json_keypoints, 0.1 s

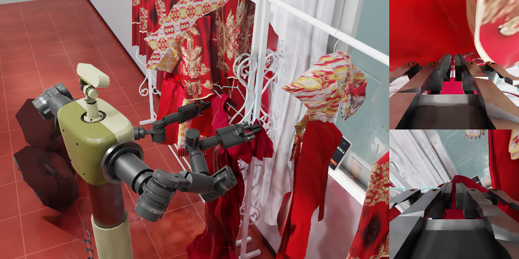R 770 -177 1200, 97 -25 1, -21 -85 -49, 6. L 817 229 1121, 100 5 -8, 9 -16 98, 7. Base. Camera -487 -1231 2298, 53 63 -56, 77 -64 0
{"right": {"points": [653.8, -147.0, 1198.9, 772.7, -166.2, 1206.8, 767.1, -188.3, 1194.1]}, "left": {"points": [697.1, 223.0, 1131.0, 817.8, 226.7, 1134.4, 815.4, 231.0, 1108.1]}, "base": [0.0, 0.0, 0.000]}

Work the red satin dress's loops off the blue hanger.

{"right": {"points": [655.6, -139.3, 1206.0, 774.3, -158.4, 1213.7, 770.2, -176.3, 1205.7]}, "left": {"points": [697.1, 219.8, 1131.6, 817.4, 222.8, 1131.6, 815.7, 226.1, 1111.9]}, "base": [0.0, 0.0, -0.004]}
